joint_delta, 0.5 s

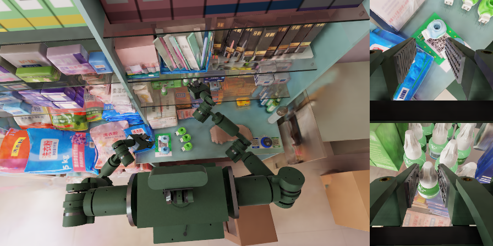R joints 146 -107 46 72 2 -84 -145, 647 -96 331, 70 19 -69, 26 -96 1, 25. L joints -93 -86 149 -138 1 113 -14, 343 195 191, 28 -29 -91, -71 -70 0, 39. Camera 10 -24 1397, 34 -1 -94, -7 -100 -2

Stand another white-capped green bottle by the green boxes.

R498494500561494436503491 L500500500500500500500502
